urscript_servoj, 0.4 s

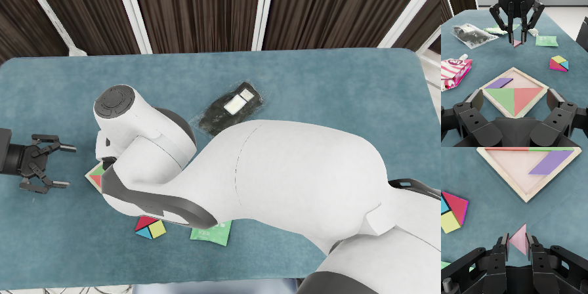R joints 9 40 37 -105 -30 133 -84, 462 179 78, -4 -1 -100, 98 18 -4, 22. L joints 79 44 -40 -117 -25 111 95, 449 396 88, 9 -89 -45, -99 -10 0, 85. Camera 241 -13 833, 37 4 -93, 10 -100 0
servoj([0.1517, 0.6958, 0.6489, -1.8408, -0.5286, 2.3149, -1.4656]) # right
rq_move(189) # right
servoj([1.3719, 0.7670, -0.6979, -2.0429, -0.4408, 1.9444, 1.6521]) # left
rq_move(0) # left

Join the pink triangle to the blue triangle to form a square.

servoj([0.1735, 0.5163, 0.6805, -2.0858, -0.4936, 2.4369, -1.1787]) # right
rq_move(255) # right
